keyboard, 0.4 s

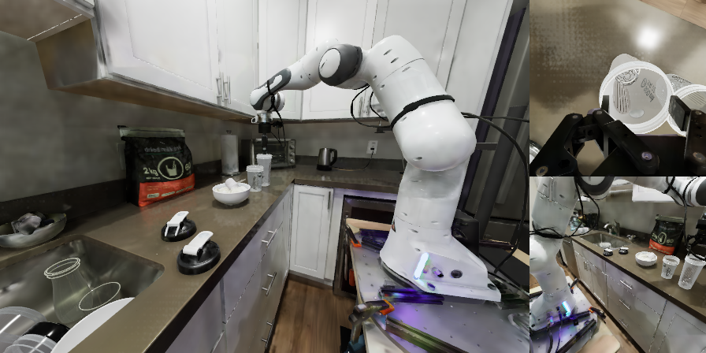R 0 86 981, 1 100 0, -3 0 -100, 70. Camera 284, 0 23 97, 100 -1 0

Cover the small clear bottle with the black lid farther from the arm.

> a17 r25 s36 e6 x1
